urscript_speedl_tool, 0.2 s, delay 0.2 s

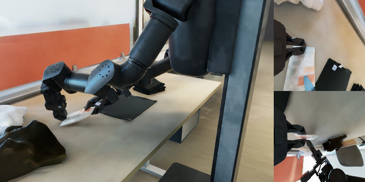R -241 491 1041, -78 48 -40, -50 -87 -6, 18. L -367 530 1031, -3 86 51, 100 1 3, 0. Camera 544, 0 35 94, 100 0 0

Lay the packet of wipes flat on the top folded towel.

speedl(in_tool([0.002, 0.008, -0.003, 0.01, 0.00, -0.01]), a=5) # right
rq_move(254) # right
speedl(in_tool([0.029, -0.009, -0.052, 0.00, 0.00, 0.00]), a=5) # left
rq_move(255) # left
